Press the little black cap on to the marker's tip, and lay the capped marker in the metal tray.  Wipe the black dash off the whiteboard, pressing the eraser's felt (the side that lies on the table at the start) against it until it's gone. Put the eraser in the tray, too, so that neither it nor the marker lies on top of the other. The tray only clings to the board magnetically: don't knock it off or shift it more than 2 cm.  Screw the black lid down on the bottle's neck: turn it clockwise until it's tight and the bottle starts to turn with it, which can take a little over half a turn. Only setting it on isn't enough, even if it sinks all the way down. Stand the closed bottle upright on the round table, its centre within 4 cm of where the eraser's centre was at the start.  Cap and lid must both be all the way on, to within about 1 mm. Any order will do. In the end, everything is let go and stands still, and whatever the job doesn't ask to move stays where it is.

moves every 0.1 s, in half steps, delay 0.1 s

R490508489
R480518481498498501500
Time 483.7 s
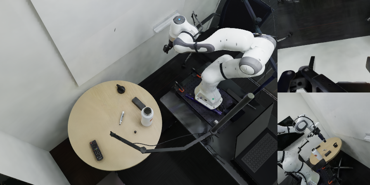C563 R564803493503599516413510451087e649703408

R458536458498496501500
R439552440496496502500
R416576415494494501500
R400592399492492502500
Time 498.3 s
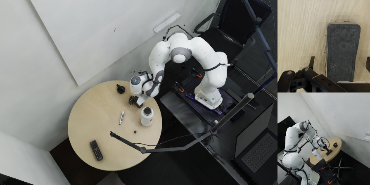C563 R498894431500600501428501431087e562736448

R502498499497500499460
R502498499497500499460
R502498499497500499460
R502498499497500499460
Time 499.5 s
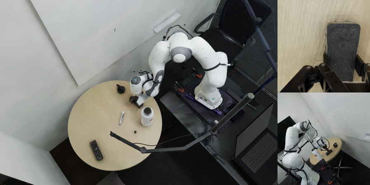C563 R498894431500600500428500431048e562736449

hold
R501484502
R501470502
R498434505503500501490
R498402510505500502490
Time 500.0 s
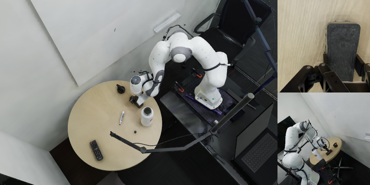C563 R498893431500600500428500430048e563735448

R493360532517496508490
R489332552527494512490
R483322576543490517490
R479324596555488523490
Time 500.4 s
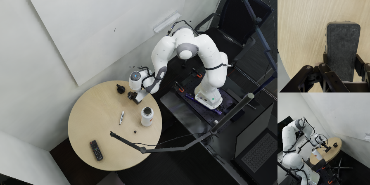C563 R493877435495600506430501428048e570725447

R477334601559490528490
R474344596558492530490
R471352595556492531490
R469358594556492531490
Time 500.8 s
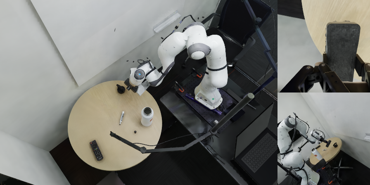C563 R488856449482594530436512424048e581714439

R464356594555492532490
R462354593555492534490
R458350595556490536490
R455346594557488537490
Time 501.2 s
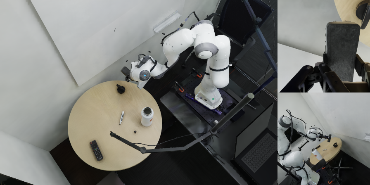C563 R482834466465575556439527425048e590708436

R453344594557488537490
R452342595558486539490
R449338594558484539490
R446338593558484539490
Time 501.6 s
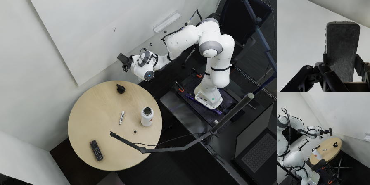C563 R475813483450548572439540431048e595705437

R446338592556482540490
R443340591556482540490
R445368576544484533490
R448396564532488525490
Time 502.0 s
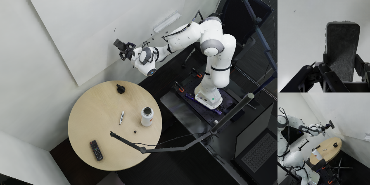C563 R469791498438515577437550440048e597704438

R450428545517490518490
R451450532510492513490
R455468521505494511490
R457480516502494508490
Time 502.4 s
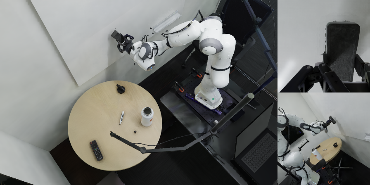C563 R465780507436503576436552444048e597704440

R460486510501494506490
R464490508499494507490
R469492504498494505490
R472494502498494505490
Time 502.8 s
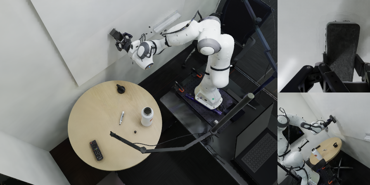C563 R463779509436501577435552445048e595705440

R475494498498494505490
R477494498498494505490
R479494497498494505490
R479494497498494505490
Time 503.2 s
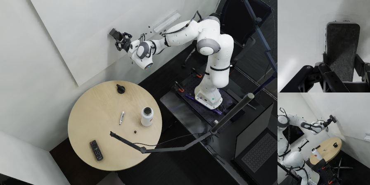C563 R462779509436501577435552445048e595705440

R481496498497494504490
R486498498
R493498499
hold
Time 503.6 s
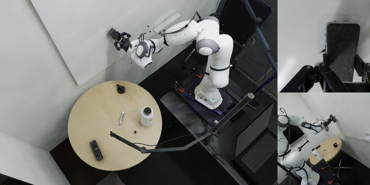C563 R460778509434501575435550443048e594706440

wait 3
R494500507
R484500518
R477500526
R471500533
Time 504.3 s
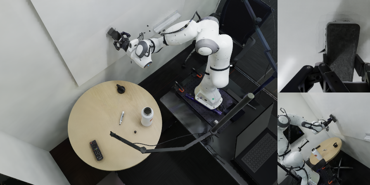C563 R459778509433501575436550442048e593706440

R471502533
R470502531
R488504532
R504502538
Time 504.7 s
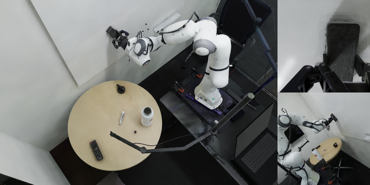C563 R456777513434501575436550442048e591707441

R525502550
R548502561
R565502573
R580502582500508500490
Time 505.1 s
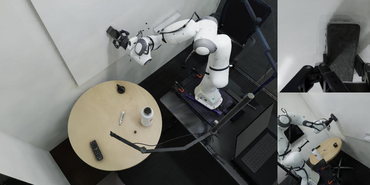C563 R457778514431501572438550440048e592707442

R556496558500508500490
R525492530501510502490
R488488497499508503490
R461488474499508503490
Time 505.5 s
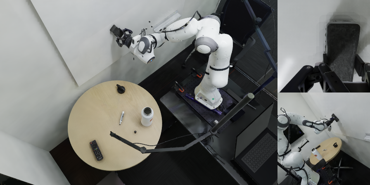C563 R462779518431501573438551440048e594706443

R459488473501506502490
R443492463504506500490
R435496460504506498490
R445498468505508497490
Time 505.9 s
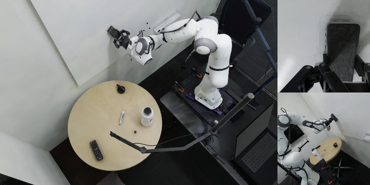C563 R458778514431501573437548439048e592706442

R455498479505506497490
R491498513505508497490
R521496541505508497490
R547496562505508497490
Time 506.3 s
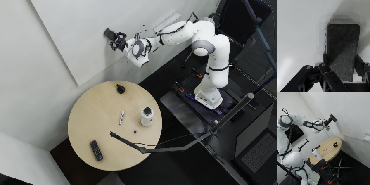C563 R452778509431501573437548439048e589708441

R570496580505508497490
R584494591504508498490
R596490601503510501490
R604486604501510502490
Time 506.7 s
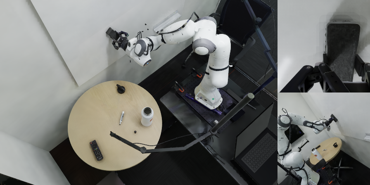C563 R457780513431501572438550440048e591707442

R601484599501510502490
R596482592501510502490
R584480582501508502490
R574482569500508504490
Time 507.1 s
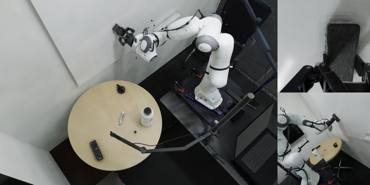C563 R467780522431501573438551440048e596705444

R563482559500508504490
R554484550500508504490
R546484542499506503490
R542484538499506503490
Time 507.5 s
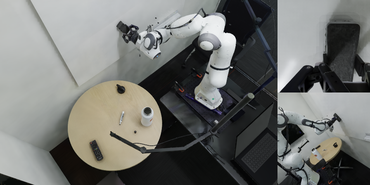C563 R474780528432501573437551441048e600703446

R539484537499506503490
R537484536500506504490
R537486536
R534486535
